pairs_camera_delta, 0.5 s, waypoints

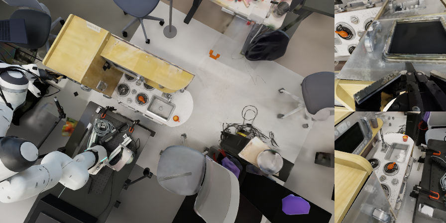R -680 -228 878, 35 -15 92, -79 -58 21, 0. Camera 1275, 0 -8 -100

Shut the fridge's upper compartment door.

position x=+9 y=-18 z=+5 rotation rx=+0.8 ry=-0.5 rz=-0.3
